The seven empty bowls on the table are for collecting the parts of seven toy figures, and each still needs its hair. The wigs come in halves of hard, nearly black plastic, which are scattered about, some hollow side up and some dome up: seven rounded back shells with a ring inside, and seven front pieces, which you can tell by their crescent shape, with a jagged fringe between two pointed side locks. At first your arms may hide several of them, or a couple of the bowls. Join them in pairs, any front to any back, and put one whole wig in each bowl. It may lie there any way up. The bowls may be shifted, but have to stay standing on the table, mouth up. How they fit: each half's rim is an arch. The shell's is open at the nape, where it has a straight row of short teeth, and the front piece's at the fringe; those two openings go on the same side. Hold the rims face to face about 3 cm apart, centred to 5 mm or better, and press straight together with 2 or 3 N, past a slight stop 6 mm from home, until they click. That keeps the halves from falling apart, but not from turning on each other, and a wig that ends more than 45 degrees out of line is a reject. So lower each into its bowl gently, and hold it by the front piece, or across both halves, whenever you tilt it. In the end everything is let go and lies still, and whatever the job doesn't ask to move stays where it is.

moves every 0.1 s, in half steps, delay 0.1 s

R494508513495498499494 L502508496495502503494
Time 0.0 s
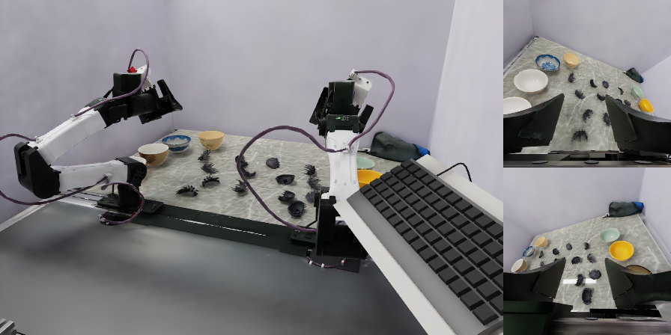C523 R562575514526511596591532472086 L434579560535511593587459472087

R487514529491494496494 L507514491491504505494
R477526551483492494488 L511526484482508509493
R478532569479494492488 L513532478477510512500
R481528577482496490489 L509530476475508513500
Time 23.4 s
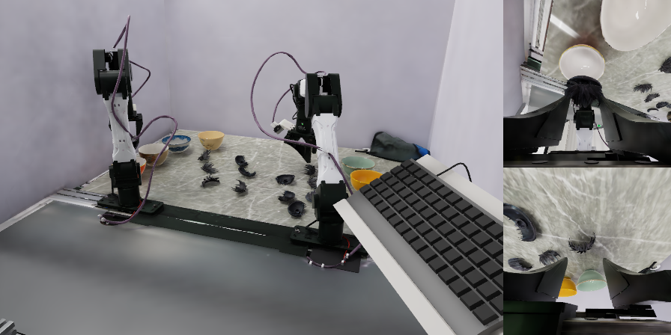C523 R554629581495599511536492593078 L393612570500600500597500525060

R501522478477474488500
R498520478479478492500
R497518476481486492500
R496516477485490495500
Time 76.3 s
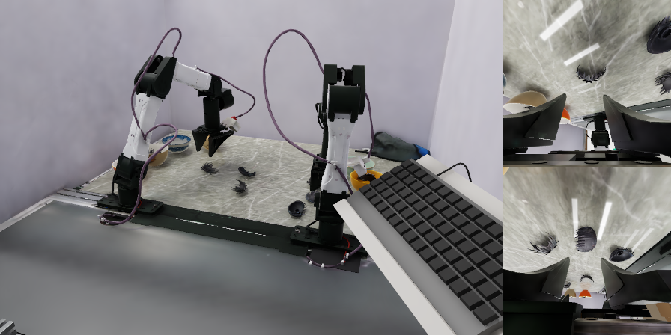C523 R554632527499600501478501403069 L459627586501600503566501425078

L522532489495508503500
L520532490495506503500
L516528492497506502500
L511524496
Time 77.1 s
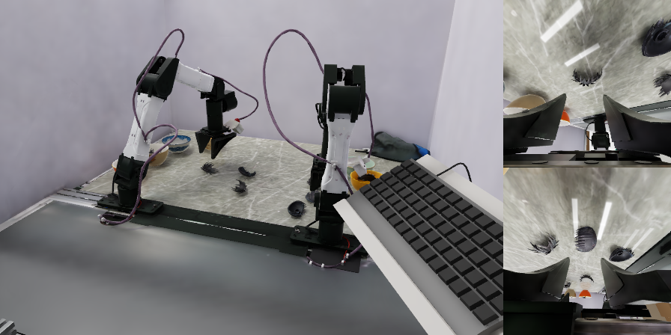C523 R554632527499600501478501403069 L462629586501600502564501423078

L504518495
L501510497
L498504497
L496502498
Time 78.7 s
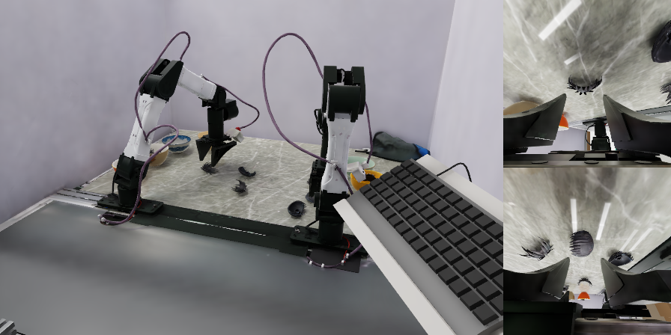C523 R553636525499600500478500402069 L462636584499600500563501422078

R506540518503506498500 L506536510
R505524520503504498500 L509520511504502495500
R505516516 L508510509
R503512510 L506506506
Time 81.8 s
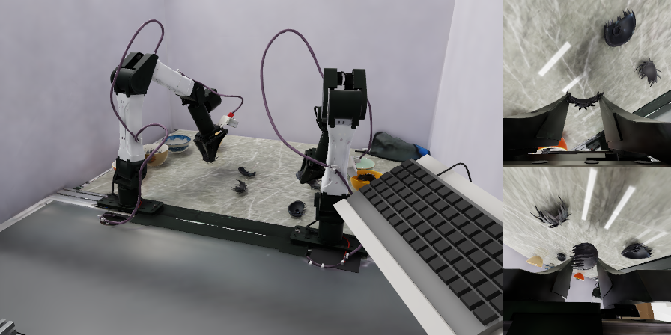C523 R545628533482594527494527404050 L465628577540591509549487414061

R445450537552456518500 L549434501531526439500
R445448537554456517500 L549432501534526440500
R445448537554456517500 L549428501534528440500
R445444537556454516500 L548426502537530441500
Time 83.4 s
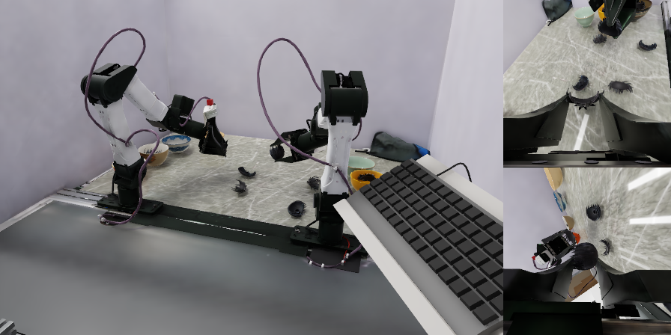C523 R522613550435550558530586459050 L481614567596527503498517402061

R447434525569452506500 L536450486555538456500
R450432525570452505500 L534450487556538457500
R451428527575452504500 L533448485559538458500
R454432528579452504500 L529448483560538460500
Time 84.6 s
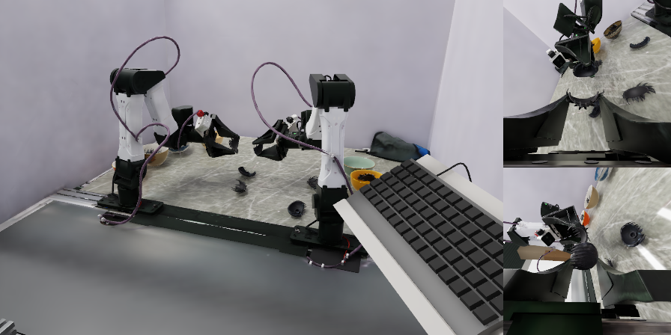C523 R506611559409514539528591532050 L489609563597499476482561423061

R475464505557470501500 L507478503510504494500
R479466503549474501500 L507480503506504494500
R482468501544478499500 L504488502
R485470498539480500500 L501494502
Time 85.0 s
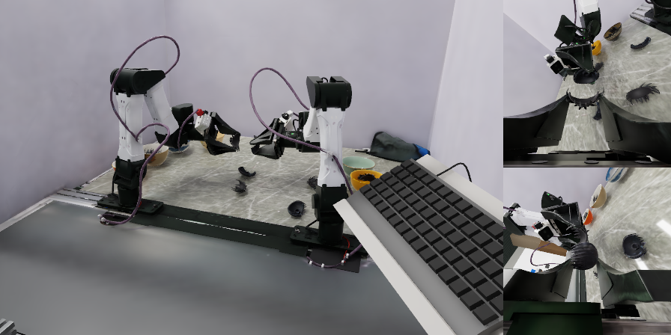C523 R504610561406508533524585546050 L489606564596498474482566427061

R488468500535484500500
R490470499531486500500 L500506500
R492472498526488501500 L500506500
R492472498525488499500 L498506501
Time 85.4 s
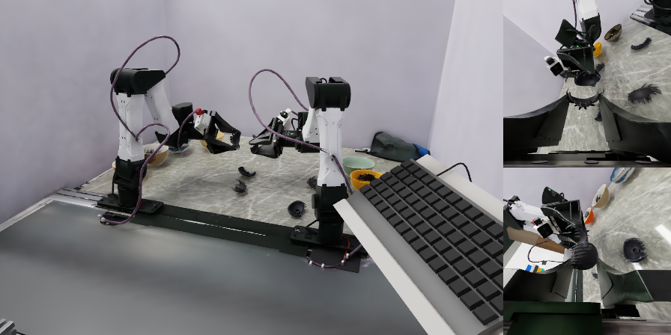C523 R503610561405506531522582552050 L490606564596497473482566427061

R492474498523488500500 L499504503
R493478500521490499500 L499502503
R496484498514494501500
R499492498507498500500
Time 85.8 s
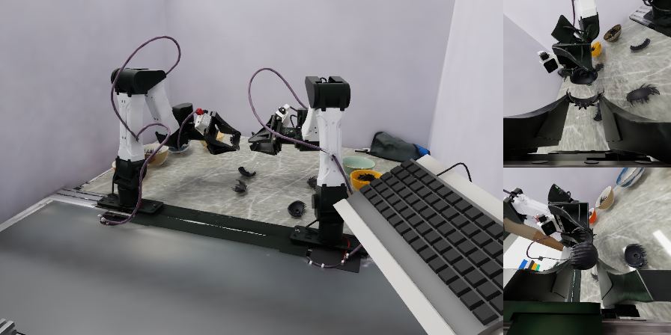C523 R502607561404504527520578560050 L490606564596497473481565426061

hold
hold
hold
hold
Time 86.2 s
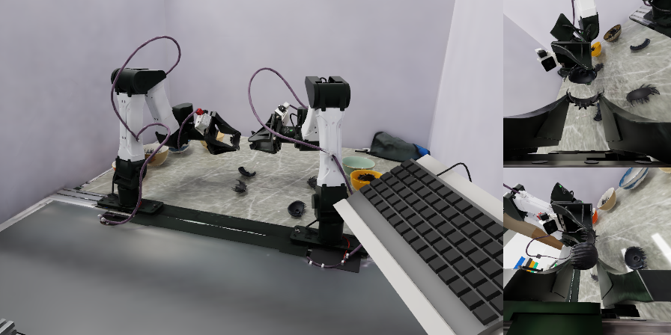C523 R502606560403503526519576563050 L490606564596497473481565426061

R498502501 L503498501503498501500
R496502500 L506498499
R490502503 L511496498504498500500
R486502504 L515492498506498499500
R485502506 L516490500506498499500
R487502510 L514492501506496499500
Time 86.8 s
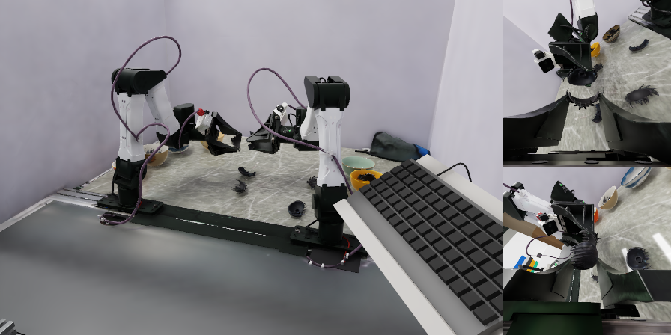C523 R501606560403503525518576563050 L490607563596498472480564426061

R488502512 L514494501504496500500
R488502514 L516494500504496500500
R486504515 L517492501
R484504516 L517492501504496500500
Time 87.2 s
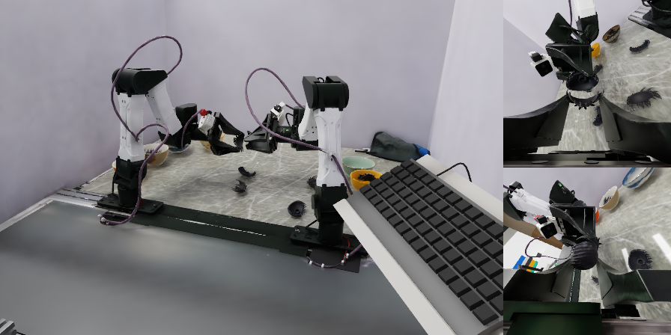C523 R499606560403503525518575563050 L493606562596498472480565427061

R485502514 L514496501
R487500510 L512498500
R492500510 L507498500
R492498507 L506498499
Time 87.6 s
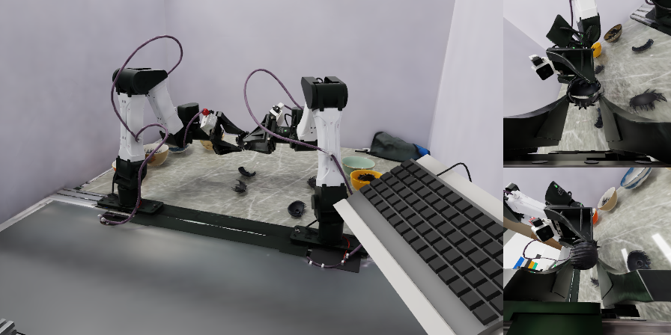C523 R498607561403503526519576563050 L494606562596498473481566427061

R493498504 L504496500
R494498506 L503496498
R496498505 L502496499
R498498504 L501496497
L501496497
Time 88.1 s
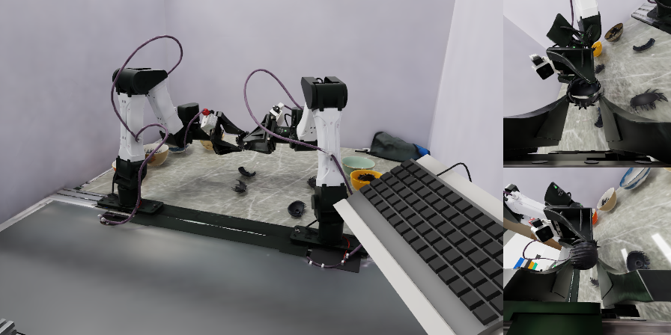C523 R498607561403503526519576562050 L494606563596498474481565427061

L500496496
L501496495
L501496495
L500496496
L500496496
L501498495
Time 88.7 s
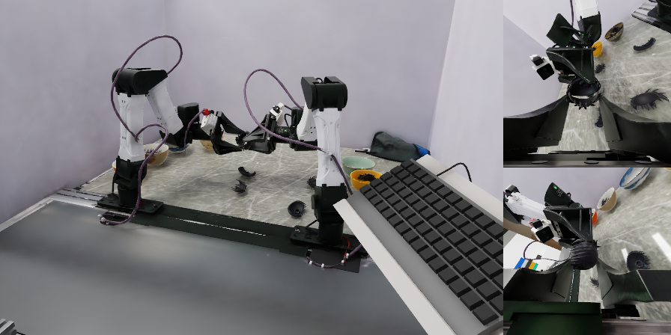C523 R498607562403503526519576562050 L494606563597498474482566427061

L501498495
L502500496
L502500496
L502500496
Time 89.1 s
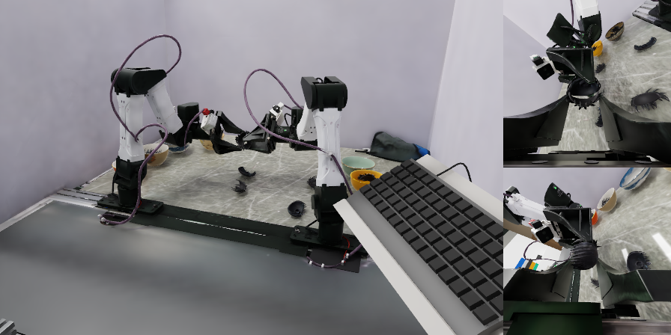C523 R497606562403503526519576562050 L494606563597499475482566427061

L502500496
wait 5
R499500498500500500520
R499500498500500500520
R501500497500498500516
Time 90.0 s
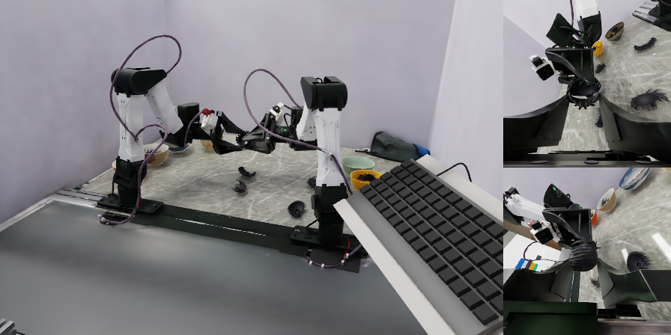C523 R496607562403503526519576562060 L495606562596499474481566427061

R513500502 L492500514
R516500504 L490500515
R514500503 L492500514
R512500504 L493500511
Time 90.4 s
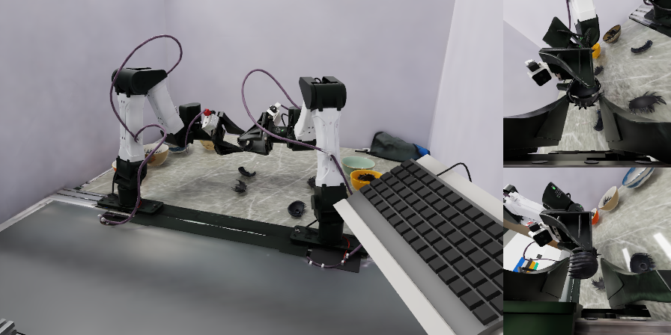C523 R495607561403503525518576562069 L496606561596499472480566428061

R507500500 L496500505
hold
R510502494
R520500490
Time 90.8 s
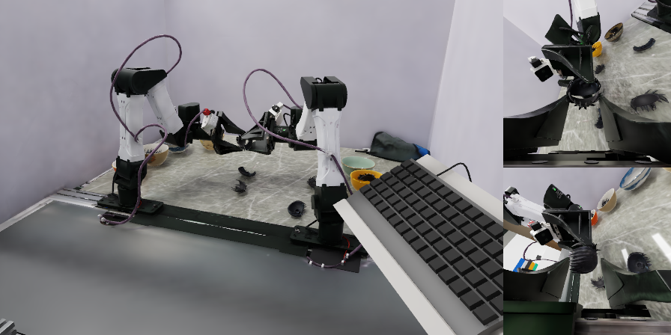C523 R497606562404503526519576562069 L495606562597499474481566427061

R545500485497500499500 L489500502
R563502476 L482500506
R557504466487504498500 L472498519494494501500
R540506458482506497500 L465498528487490505500
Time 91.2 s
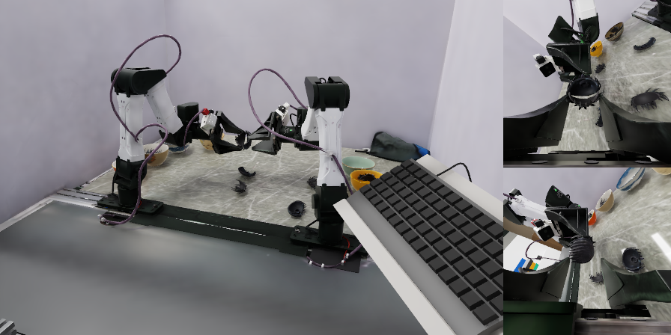C523 R504607562404503528520577560069 L494606563597498475482566427061

R507504456474508495500 L464498540476480510500
R487510459465510493500 L466496548467474515500
R478520464458514488500 L471498557457470518500
R473532467454518485500 L475500564454466520500
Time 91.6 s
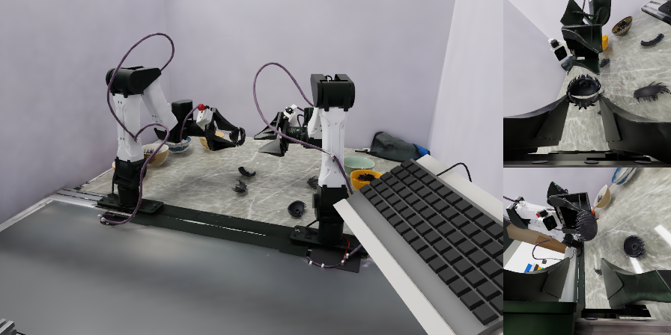C523 R507606558405508531523583551069 L488604570599500483487561422061

R474540469451520480500 L477502574451460520500
R479546468450520479500 L475506575450458521500
R482550469451520473500 L475508575450456521500
R484548470453520472500 L473508576451456523500
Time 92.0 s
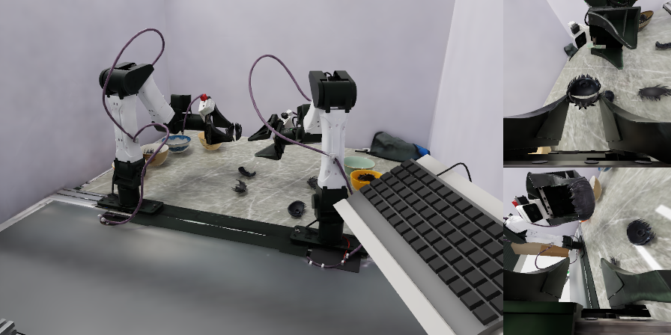C523 R504608556408519535531589533069 L485604579600505497495547412061

R484544473455518468500 L471508576452456521500
R483536475459518466500 L470508574452456521500
R485530479464516463500 L469510572452456521500
R487530475465514460500 L469510572454454520500
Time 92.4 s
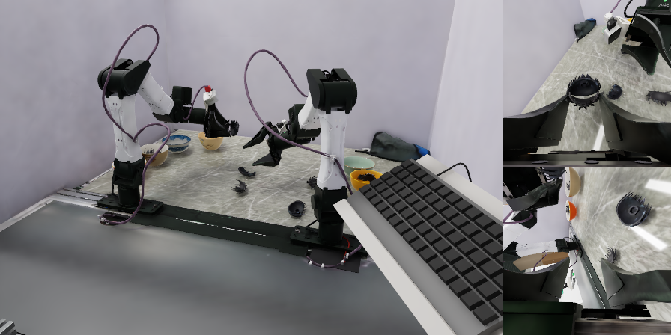C523 R500616553416541536546589506069 L481604592597517517512528405061

R489530474464512459500 L468514571455454522500
R490532471464512456500 L466520572455454522500
R490534468465510453500 L466528572453454523500
R493542465464510452500 L464534573453454523500
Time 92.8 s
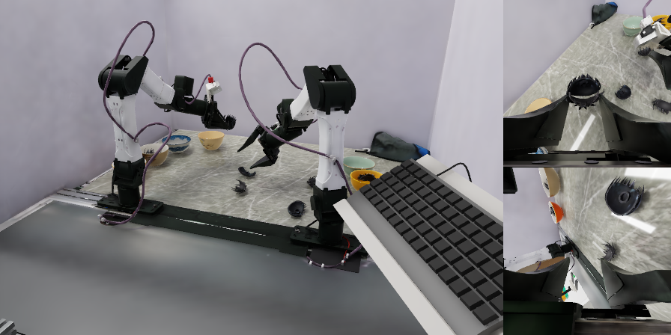C523 R497618552426559532560579491069 L477602603590528532529515405061

R496546465463510450500 L463534571453452523500
R500554465461510446500 L462530569456452524500
R504556463462508444500 L461526567458452523500
R505552462463506443500 L460524566458452523500
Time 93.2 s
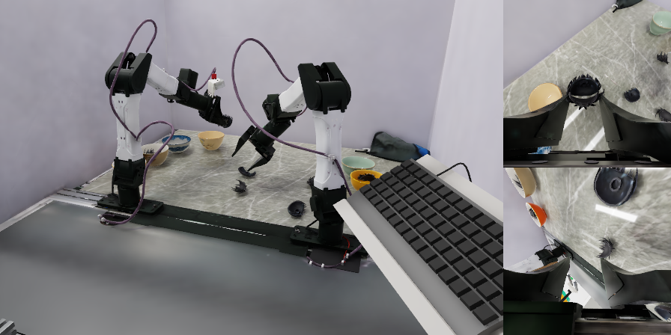C523 R494621550441577525575564481069 L473603615579543543547503412061

R508546463465504442500 L460524566460452524500
R510544462466502439500 L459526564460452524500
R513542460469500437500 L460528561462452525500
R516542456470500434500 L458528558462452525500
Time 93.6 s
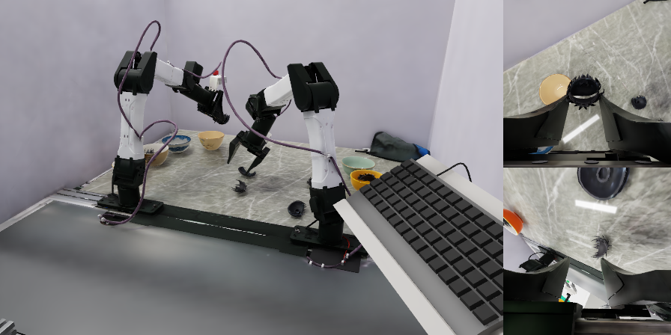C523 R491625549461591515587542475069 L469604626565557551563496423061

R518540452473498435500 L457530553464452526500
R520536455475496438500 L456534547464452526500
R528526460480498451500 L464532526473464521500
R531520465484500461500 L466534520475466520500
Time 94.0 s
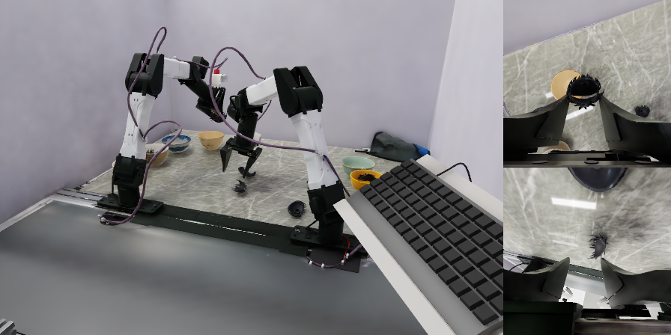C523 R488630546483598506595518475069 L466605636548569554578494437061

R533512469489500469500 L467534515477468521500
R524510474489500474500 L474526523479468519500
R519510477492498479500 L478526522482470517500
R516510476492498484500 L479526512481474516500
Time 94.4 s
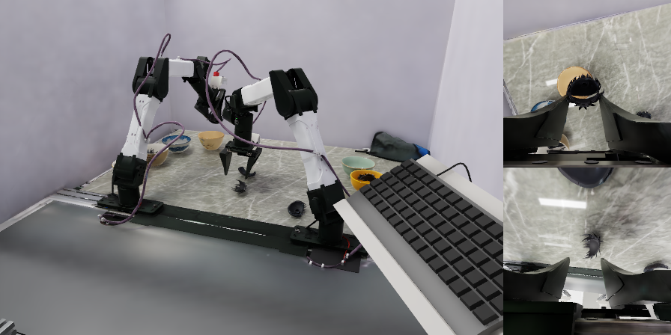C523 R490631545493600503596508474069 L462608641536577553586496448061

R516510476494500485500 L482524506483478515500
R517508478492500486500 L484520505487480513500
R514508480493500488500 L488518503488482512500
R510508485495500491500 L489518502488484512500
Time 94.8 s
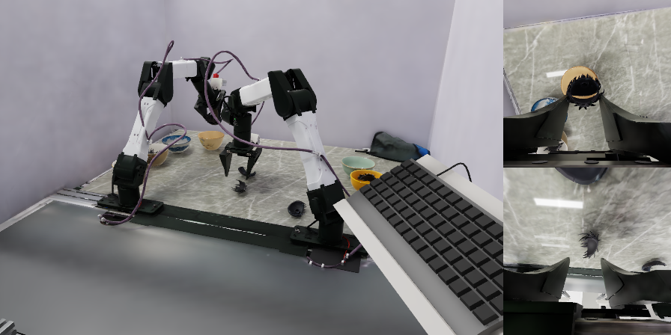C523 R491631543497600501597503475069 L461610643528581551590497456061

R506504494 L491516505491484512500
L494514501492488510500
L495514496493492509500
L498512492494494506500
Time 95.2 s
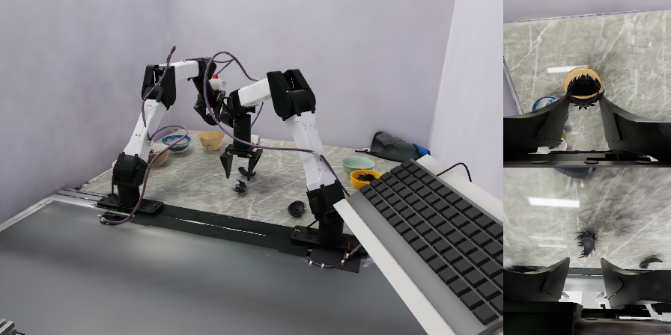C523 R492632542500600500597500475069 L459611645522583551592499461061

L500508493496496505500
L501506495498496504500
L502506496498496504500
L502506496
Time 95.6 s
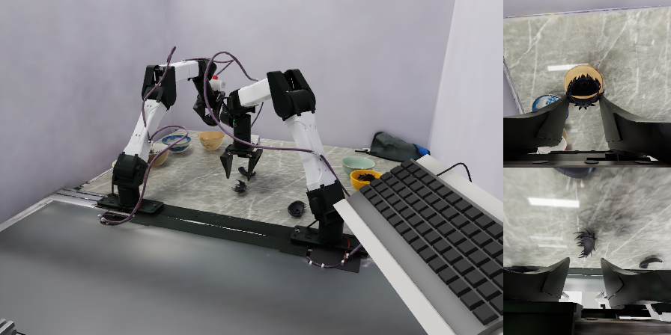C523 R492632542500600500597500475069 L459612644521584550592500462061

L502506499
L502504499
L503502498
L504500500
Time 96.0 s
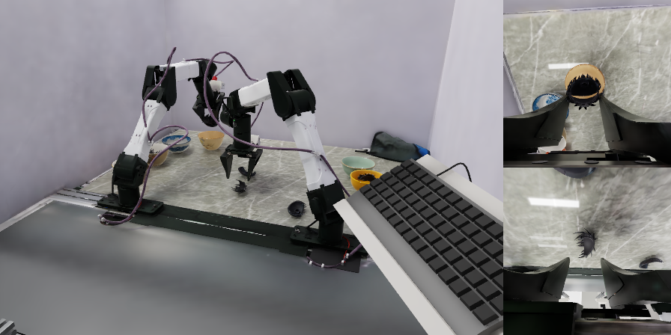C523 R492632542500600500597500475069 L458612645519585549593501464061

L504498500
hold
hold
hold
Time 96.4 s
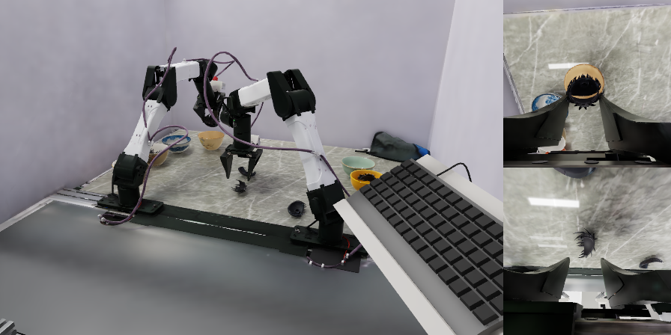C523 R492632542500600500597500475069 L458612644519585549593501464061

hold
R499512498 L498510501
R499524498 L498524501
R498546497 L497554502
R498566497 L495582503
R497556499 L495562503
R495548503 L499546510508500498500
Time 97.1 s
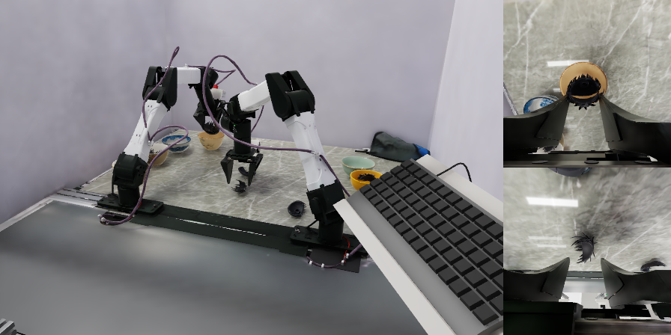C523 R492637541501600498597499475069 L458623643517587545593501464061

R492538507505498504500 L501534518511500496500
R494528506505498504500 L501538513510500497500
R495524503 L498534508508500498500
R497516502 L501518509508500498500
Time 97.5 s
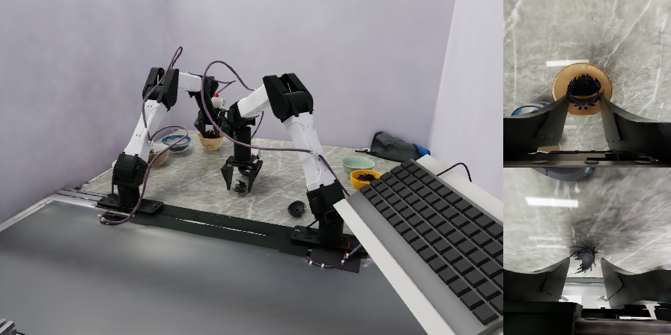C523 R492642542501600499597499475069 L458630644518587546593500464061

R496510500 L500510507508500498500
R499508498501498502494 L499504505506500499514
R498508497500498500494 L495504503504500500510
R500508496500498500488 L495502499503500501508
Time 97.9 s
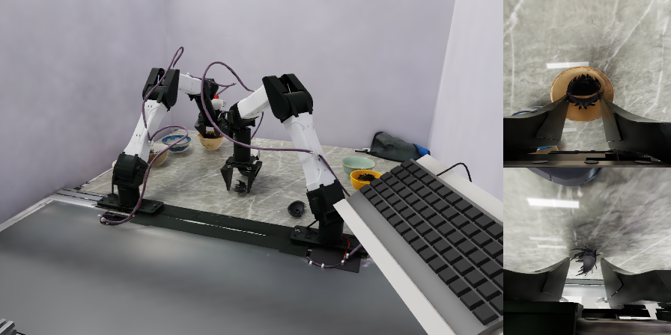C523 R492643542500600500597500475068 L459632645518586548593500464062

R501506497500498500488 L493504497
R499504498500498500488 L493504497
R497502499500500500488 L493502497
R497500499500500500488 L496494498
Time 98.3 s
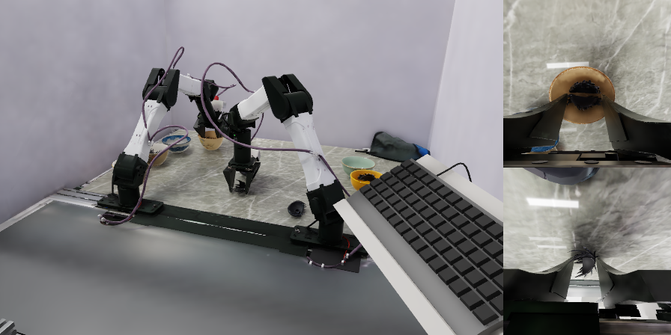C523 R492644542500600499597500475050 L459633645518586548593501464071

R497500499500500500488 L499490498
R499500498500500500488 L499488498
R499500498500500500494 L499486498
R499500498500500500494 L499486498
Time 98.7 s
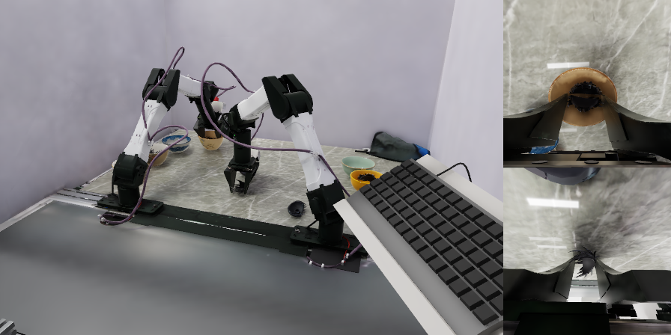C523 R492644542500600500597500475045 L458634645518585549593501464071

R499500498500500500494 L501476497
R499500498500500500504 L501468497
R500488500 L500446496
R500476500 L501422495501502497500
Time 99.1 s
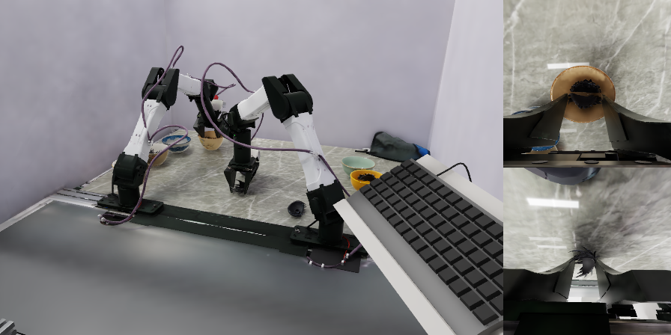C523 R492644542500600500597500475045 L458632644518585549593501464071

R499450503500500504500 L510408485505510492510
R499424505501500509500 L516406472509518488510
R497408518503502521500 L523424449513528483507
R498400532509502534500 L528452430514538480500
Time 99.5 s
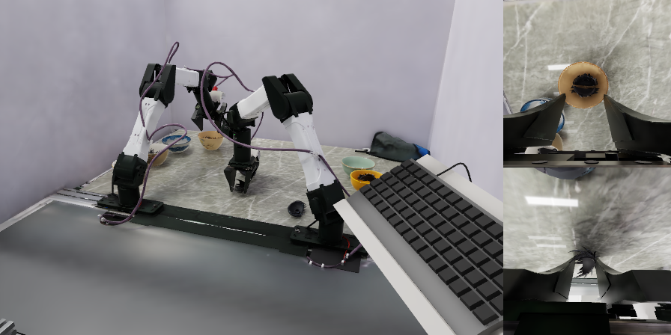C523 R492643541500600498597499475045 L458623643519584550593501463080

R500400539514502547500 L537478425516544476500
R505402551519502556500 L545482436521546473500
R503412552522500561500 L552480443528548472500
R496420551524496563500 L556474446531550470500
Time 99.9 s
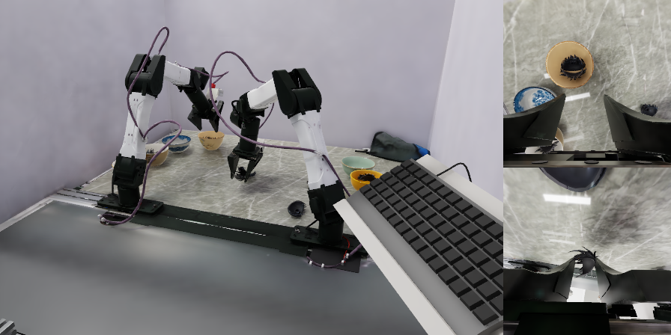C523 R493633546482598501594517472045 L459617627535580549585495447080

R490424553526492564500 L559470444534552471500
R486420555532490565500 L558468442534554471500
R486414555536488565500 L557468440534554471500
R487408557541486564500 L556470438534554471500
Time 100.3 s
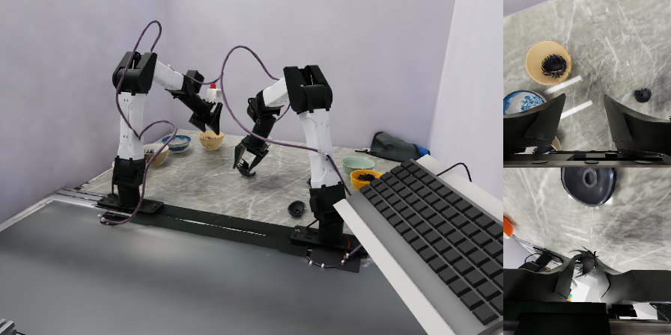C523 R494628551458591507587542473045 L463615616554569548571493430080

R486402559544484562500 L557472436535554472500
R487402561548482560500 L556472434535554472500
R488402558551480558500 L556472429536554471500
R492402556553480557500 L553472429536554471500
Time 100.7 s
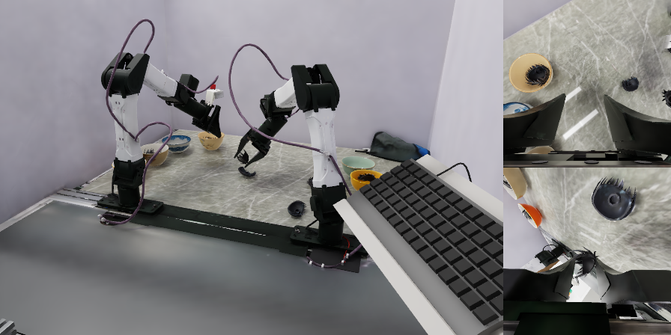C523 R493622558437576515574564481045 L468613604571556543554496416080

R493408555556478555500 L552472427537554473500
R495414554558476554500 L552470427537554473500
R497430553561474552500 L551474425538554475500
R498446552562474549500 L549480422538554475500
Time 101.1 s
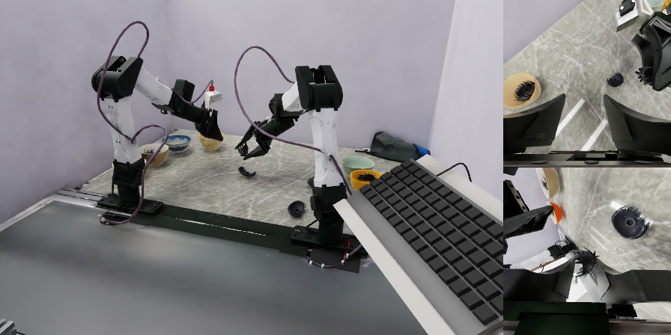C523 R493616564421558522559581497045 L473611593584542533535505406080

R501466548561474543500 L546494421538554475500
R501480544555476537500 L542500426537550476500
R502480534545480529500 L535500446530540480500
R504472526539482523500 L535496458530538480500
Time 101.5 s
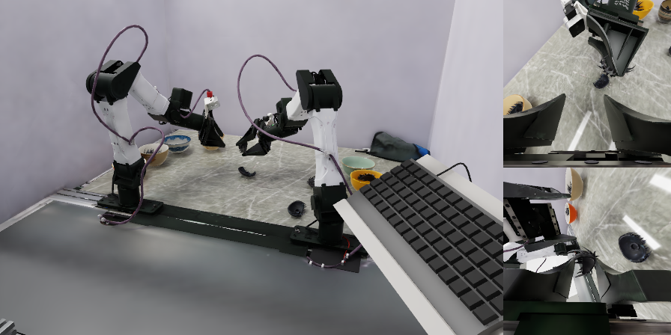C523 R492616570411538525543589518045 L477612581593530520515517403080

R505466520534486517500 L536490467530536480500
R508468516529490513500 L534498468526534482500
R510474513522492510500 L529508474518528487500
R511478510519494508500 L528514481513526490500
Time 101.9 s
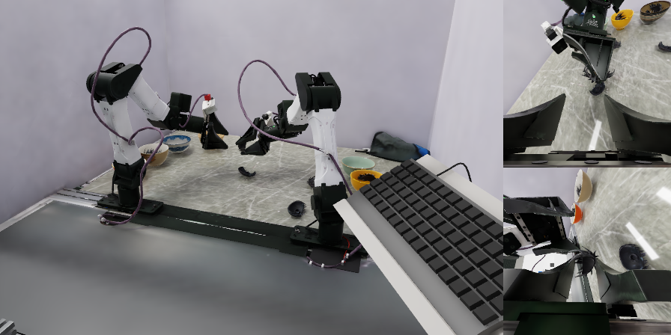C523 R492615572408530524536589528045 L481609576597520511504530405080

R510480508516494507500 L527512486511524491500
R511482507515496505500 L528514488512524493500
R511484507513496506500 L528514488512524493500
R510486506512496504500 L524514490510522494500
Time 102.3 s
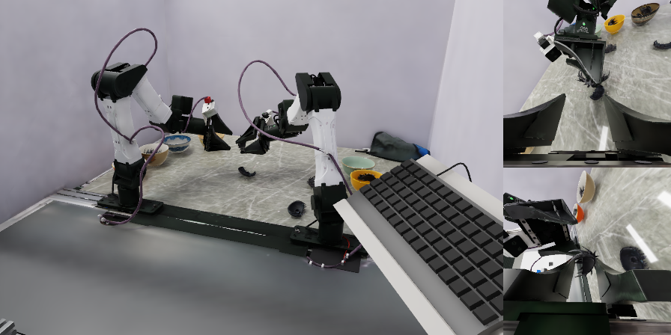C523 R492614572407528524535589531045 L484609575599515505499536407080

R507490503508498502500 L524512490509520495500
R500494500 L524510493508520493500
L520510495506516494500
L517510497502514496500
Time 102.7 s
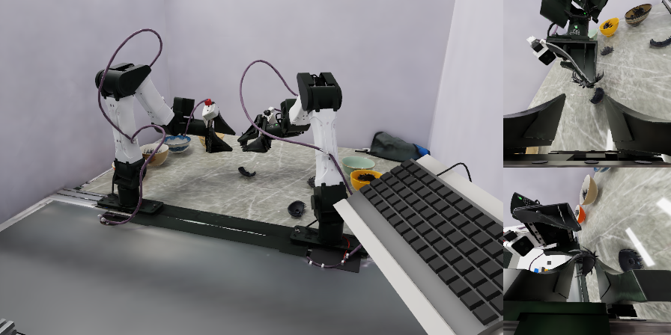C523 R493613573406525524533588535045 L486609574599513499494541409080

L513508499502510499500
L512510500500510500500
L512510500498508501500
L512510500497508499500
